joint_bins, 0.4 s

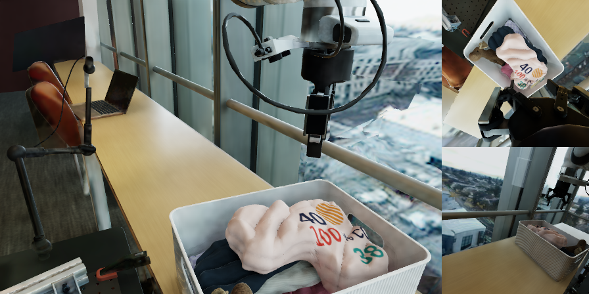R joints 4 18 -5 -99 0 116 43, 641 -12 312, 0 -1 -100, 70 72 -1, 81. Camera 295 -420 527, 35 85 -39, 92 -38 0

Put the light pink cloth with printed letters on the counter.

127 147 127 125 130 150 127 235
